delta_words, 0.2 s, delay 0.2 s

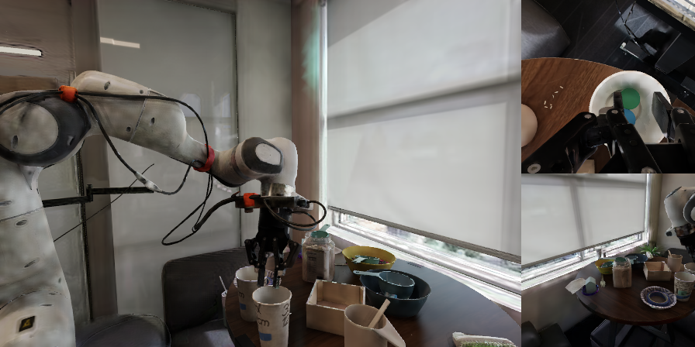R 14 278 552, -12 89 -43, -90 9 43, 34. Camera 423, 0 7 100, 100 1 0

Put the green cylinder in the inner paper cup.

R left 11 up 68 away 1 tipaway 1 ccw 1 open 43
